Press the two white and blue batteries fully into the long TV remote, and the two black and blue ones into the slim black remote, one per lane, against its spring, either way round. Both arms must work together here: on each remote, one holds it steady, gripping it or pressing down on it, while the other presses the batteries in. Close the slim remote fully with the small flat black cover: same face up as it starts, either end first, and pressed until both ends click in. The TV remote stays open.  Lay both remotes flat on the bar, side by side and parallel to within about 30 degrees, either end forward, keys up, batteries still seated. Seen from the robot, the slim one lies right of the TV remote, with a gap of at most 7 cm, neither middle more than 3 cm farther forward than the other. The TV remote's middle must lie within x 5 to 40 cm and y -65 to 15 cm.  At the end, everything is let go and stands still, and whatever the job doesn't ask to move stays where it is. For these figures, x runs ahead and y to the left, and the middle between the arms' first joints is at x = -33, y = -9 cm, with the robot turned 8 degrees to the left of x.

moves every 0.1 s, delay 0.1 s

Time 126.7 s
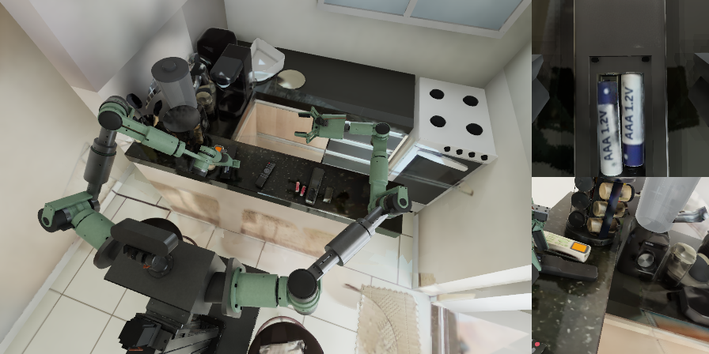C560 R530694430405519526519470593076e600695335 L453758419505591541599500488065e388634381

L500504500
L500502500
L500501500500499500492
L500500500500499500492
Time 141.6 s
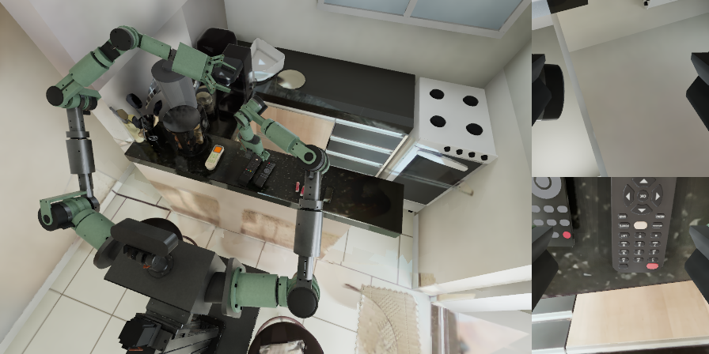C560 R490738419512597523411501545061e540650352 L473646436589546496520470593064e335638407

hold
hold
hold
hold
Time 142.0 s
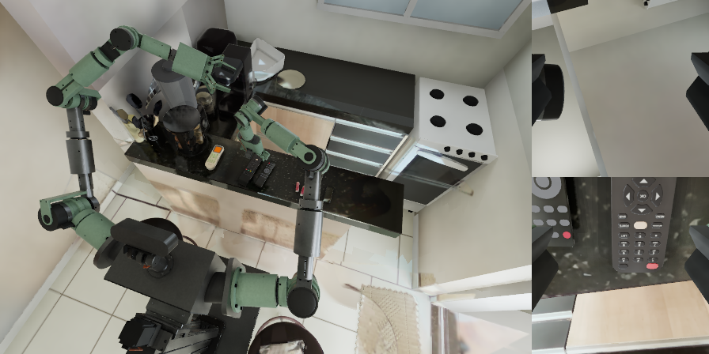C560 R490738419512597523411501545061e540650352 L473646436589546496520470593064e335638407

hold
hold
hold
hold
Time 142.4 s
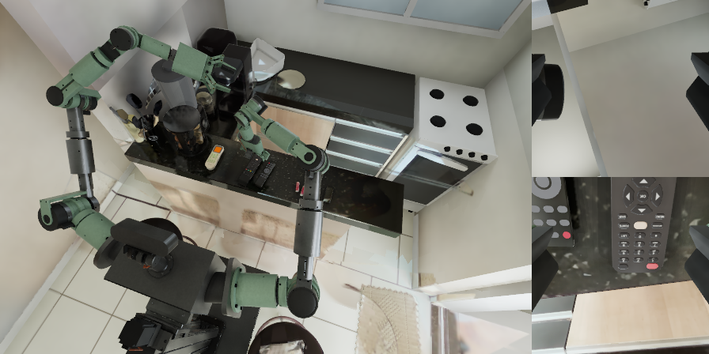C560 R490738419512597523411501545061e540650352 L473646436589546496520470593064e335638407

done
